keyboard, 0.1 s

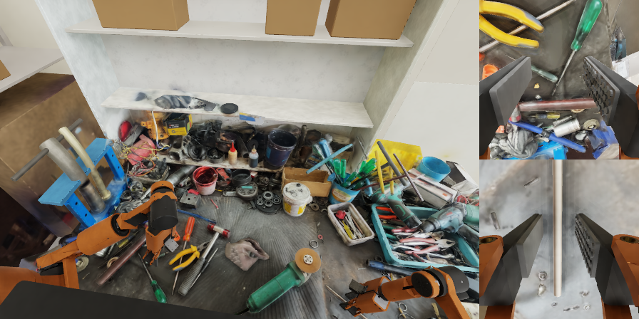R 354 858 217, -15 98 14, 69 0 73, 31. L -253 732 315, -23 97 -5, -49 -16 -86, 49. Base. Head 8 44. Camera 874, 0 69 72, 100 0 0

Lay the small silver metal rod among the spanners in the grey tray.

R> d1 x11 L> x1
